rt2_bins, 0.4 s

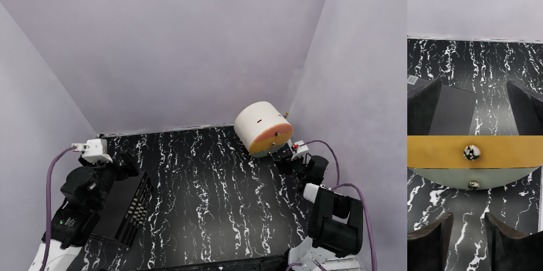R 427 -406 107, 92 28 -28, 28 -96 -2, 41. L 334 230 348, 99 -6 -13, -4 -99 12, 89. Camera -48 -33 873, 65 -2 -76, -7 -100 -3

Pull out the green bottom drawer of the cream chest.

0 151 134 108 127 130 128 136 128 128 128 128 128 128 0
